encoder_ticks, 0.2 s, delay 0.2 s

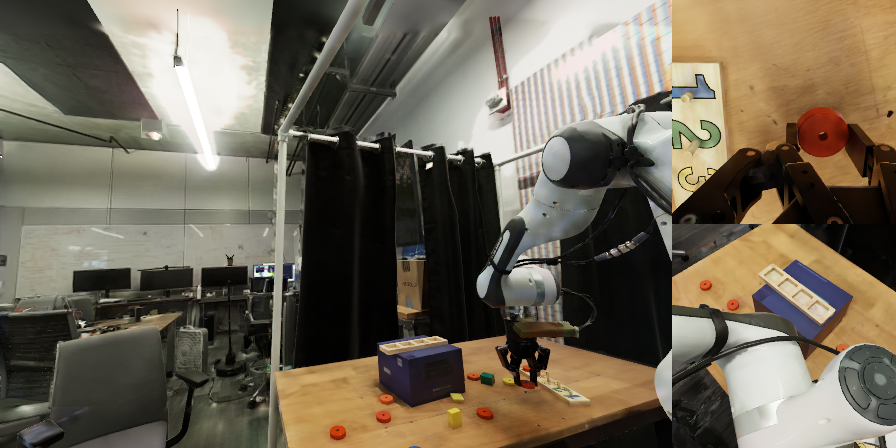R joints -21 8 -10 -131 3 140 -8, 460 -273 42, 2 1 -100, 44 90 2, 37. Camera -67 520 395, 90 -41 14, -41 -91 -4
1804,2144,1939,560,2086,3646,1958,37

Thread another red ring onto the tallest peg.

1771,2199,1923,738,2084,3519,1914,0
